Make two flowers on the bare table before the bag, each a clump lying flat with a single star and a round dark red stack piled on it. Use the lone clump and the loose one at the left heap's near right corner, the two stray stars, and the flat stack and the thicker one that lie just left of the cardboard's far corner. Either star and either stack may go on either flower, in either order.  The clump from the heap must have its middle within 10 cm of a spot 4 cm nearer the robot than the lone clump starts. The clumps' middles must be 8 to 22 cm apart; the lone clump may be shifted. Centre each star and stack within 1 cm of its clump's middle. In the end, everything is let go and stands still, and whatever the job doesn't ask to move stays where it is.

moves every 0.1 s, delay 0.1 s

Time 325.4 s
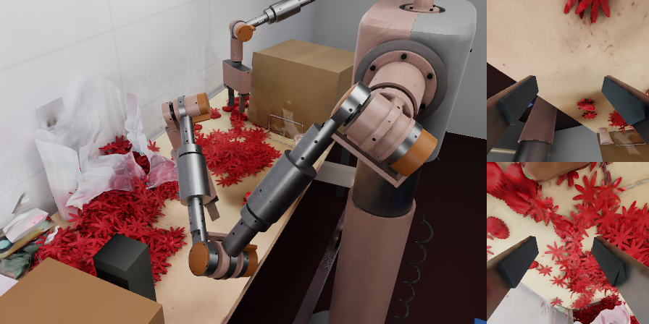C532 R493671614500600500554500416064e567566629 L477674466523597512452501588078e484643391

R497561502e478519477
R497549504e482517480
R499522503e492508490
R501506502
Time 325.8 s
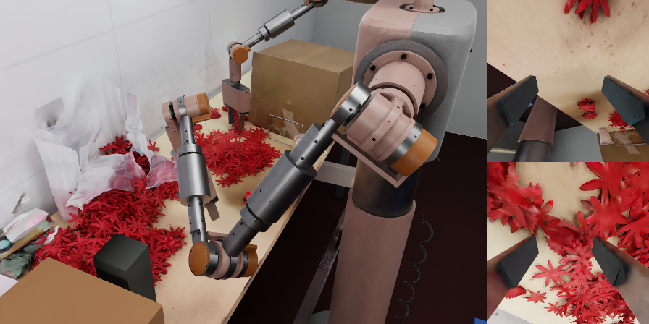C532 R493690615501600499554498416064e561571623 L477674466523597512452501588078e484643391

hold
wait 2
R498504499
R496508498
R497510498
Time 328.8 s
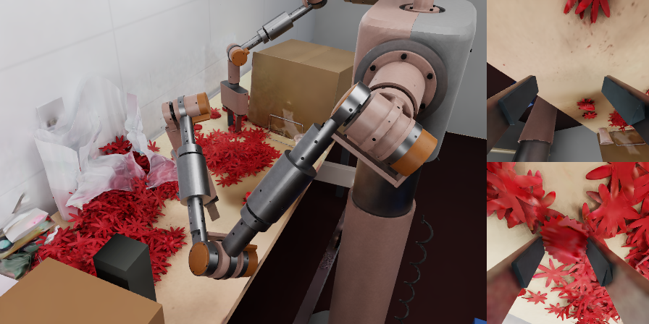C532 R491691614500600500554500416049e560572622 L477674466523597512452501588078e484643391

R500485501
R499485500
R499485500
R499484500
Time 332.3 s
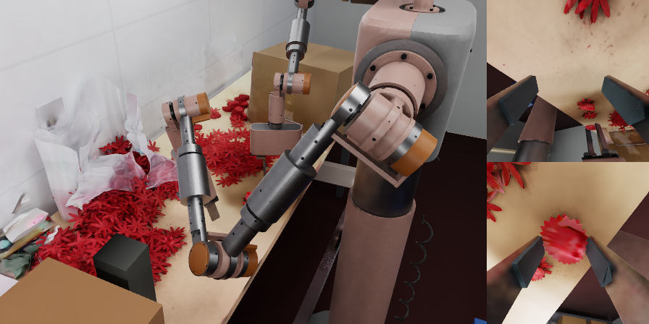C532 R523684519501600500600499498049e545566586 L477674466523597512452501588078e484643391

R500513500e500533513
R501512499
R501511499
R500510500e502523508
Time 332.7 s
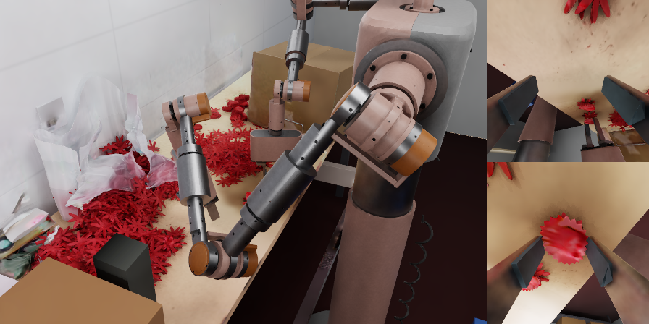C532 R523689519501600500600499499049e545575588 L477674466523597512452501588078e484643391

R500508500e503527510
R501504499499501500514
R501501499499500500511
hold
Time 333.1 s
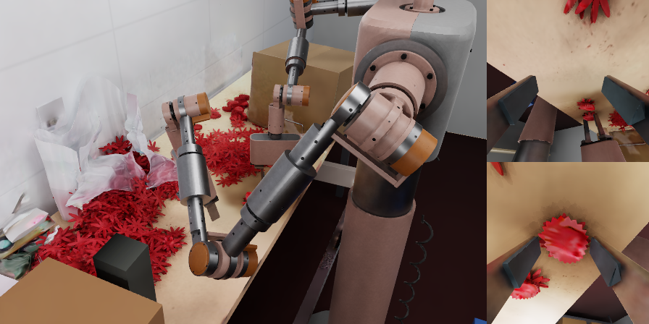C532 R523691519500600500600500498060e546582590 L477674466523597512452501588078e484643391

hold
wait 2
R500495500
R500490500
R500488500500500500518
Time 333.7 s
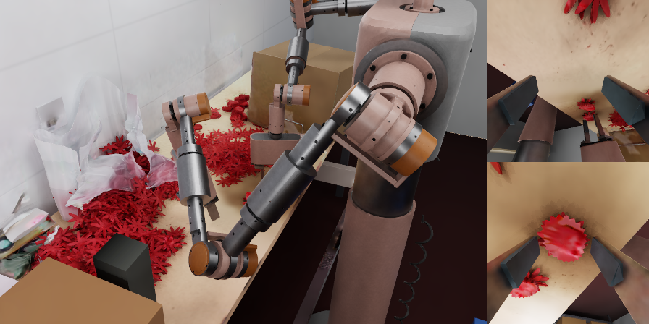C532 R523690519501600499600499498060e546582591 L477674466523597512452501588078e484643391

R499488500500500500518e503509507
R499488500500500500505e503512509
R500488499
R500488499
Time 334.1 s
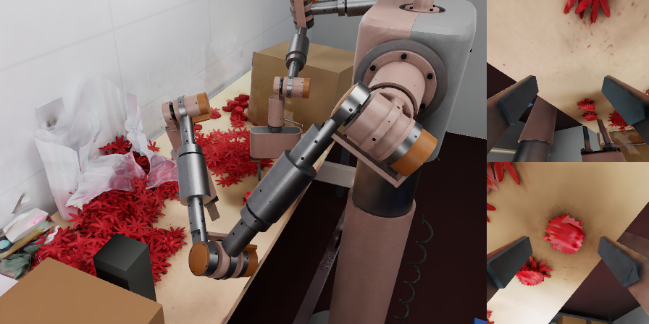C532 R523685519501600499600499498078e546582593 L477674466523597512452501588078e484643391

R500488500
R500492500e502506504
R500498500e501509503
hold
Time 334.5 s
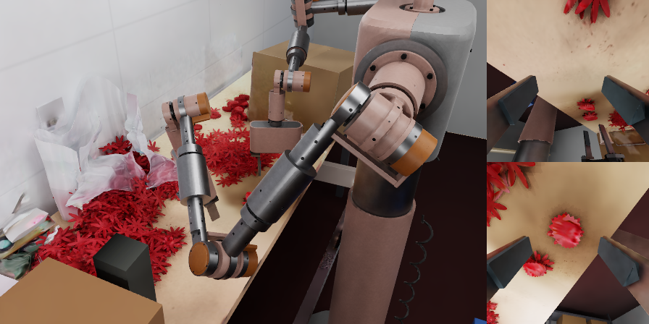C532 R523681519500600499600500498078e547582594 L477674466523597512452501588078e484643391

hold
hold
R499480510e503489511
R498441527e510467530
R497431531e513462534
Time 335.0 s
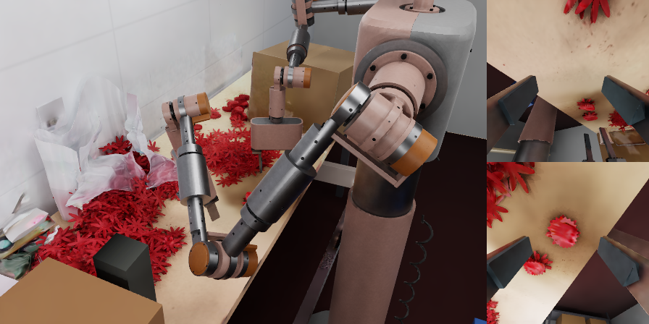C532 R524675522501600499600499499078e548581597 L477674466523597512452501588078e484643391

R497460517e508479518
R498490504
hold
hold
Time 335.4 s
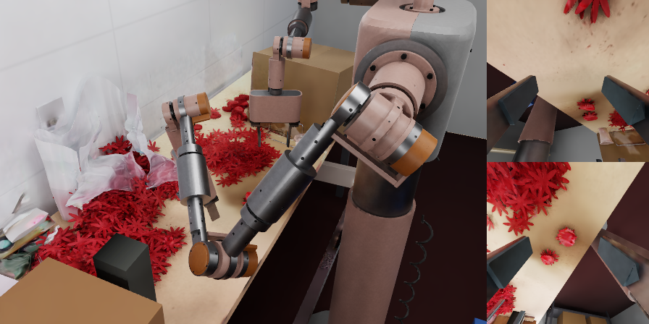C532 R522661529500600500600500498078e551572604 L477674466523597512452501588078e484643391

hold
hold
hold
hold
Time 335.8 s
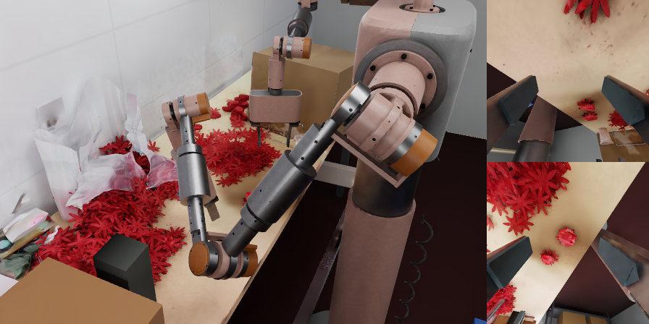C532 R522661529500600500600500498078e551572604 L477674466523597512452501588078e484643391

hold
hold
hold
hold
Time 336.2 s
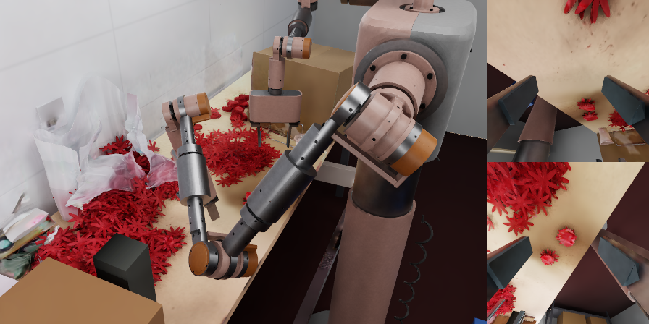C532 R522661529500600500600500498078e551572604 L477674466523597512452501588078e484643391

hold
hold
hold
hold
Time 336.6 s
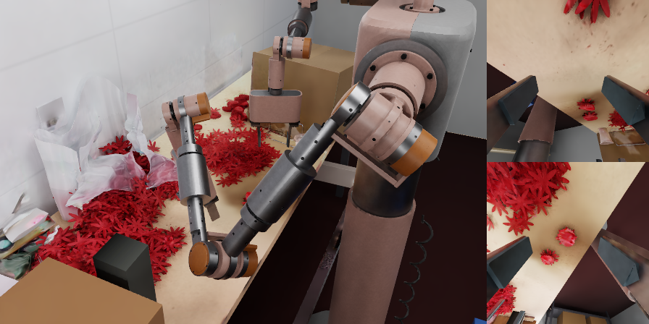C532 R522661529500600500600500498078e551572604 L477674466523597512452501588078e484643391

done
